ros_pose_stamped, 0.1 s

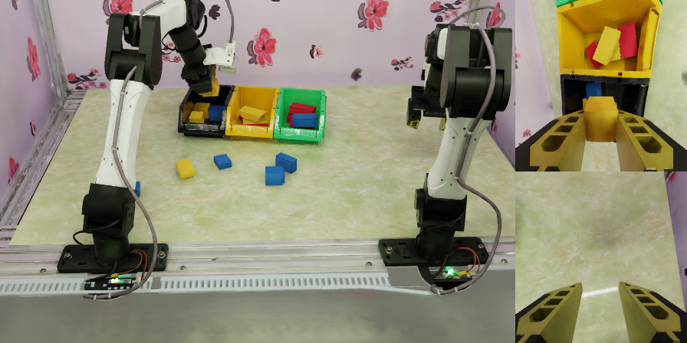R 290 -357 121, 37 -7 -93, -18 -98 0, 47. L 497 140 125, 27 -31 -91, -94 11 -32, 30. Camera -835 50 748, 83 -2 -55, -2 -100 0
right_pose: {position: {x: 0.2900, y: -0.3569, z: 0.1207}, orientation: {x: 0.978, y: -0.086, z: 0.190, w: 0.018}}
right_gripper: {position: 0.0472}
left_pose: {position: {x: 0.4970, y: 0.1398, z: 0.1253}, orientation: {x: -0.632, y: 0.746, z: -0.212, w: 0.003}}
left_gripper: {position: 0.0297}

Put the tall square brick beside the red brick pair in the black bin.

right_pose: {position: {x: 0.2901, y: -0.3569, z: 0.1207}, orientation: {x: 0.978, y: -0.086, z: 0.190, w: 0.018}}
right_gripper: {position: 0.0479}
left_pose: {position: {x: 0.4916, y: 0.1316, z: 0.1193}, orientation: {x: -0.618, y: 0.755, z: -0.219, w: -0.018}}
left_gripper: {position: 0.0195}
